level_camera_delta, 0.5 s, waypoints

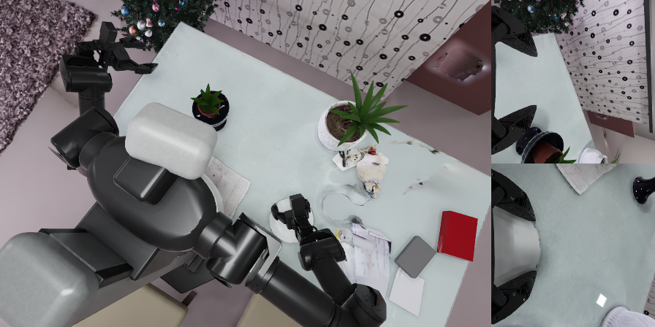R 170 1199 117, -13 82 56, 97 0 22, 92. L -350 966 646, 68 59 44, 53 2 -84, 92. Camera 1199, 0 97 22, 100 0 0

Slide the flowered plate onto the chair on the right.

R505502468500501500500
